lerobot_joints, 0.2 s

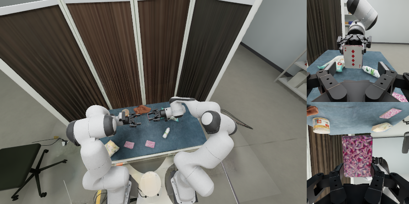R joints -55 38 59 -129 60 122 -3, 496 -11 212, -7 98 -19, -100 -6 4, 53. L joints 1 17 8 -137 -86 93 108, 472 80 209, 11 -99 -13, -99 -12 2, 85. Camera -124 -23 1151, 65 -3 -76, -6 -100 -1
{"right_j1.pos": -55.2, "right_j2.pos": 38.0, "right_j3.pos": 59.3, "right_j4.pos": -128.5, "right_j5.pos": 59.7, "right_j6.pos": 122.3, "right_j7.pos": -2.5, "right_grip.pos": 63, "left_j1.pos": 1.1, "left_j2.pos": 16.7, "left_j3.pos": 8.1, "left_j4.pos": -137.5, "left_j5.pos": -85.6, "left_j6.pos": 93.3, "left_j7.pos": 107.9, "left_grip.pos": 100}

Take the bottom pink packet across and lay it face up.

{"right_j1.pos": -57.5, "right_j2.pos": 42.8, "right_j3.pos": 61.1, "right_j4.pos": -126.8, "right_j5.pos": 60.7, "right_j6.pos": 115.7, "right_j7.pos": -5.5, "right_grip.pos": 51, "left_j1.pos": 1.3, "left_j2.pos": 22.1, "left_j3.pos": 5.9, "left_j4.pos": -133.7, "left_j5.pos": -89.8, "left_j6.pos": 88.1, "left_j7.pos": 110.4, "left_grip.pos": 99}
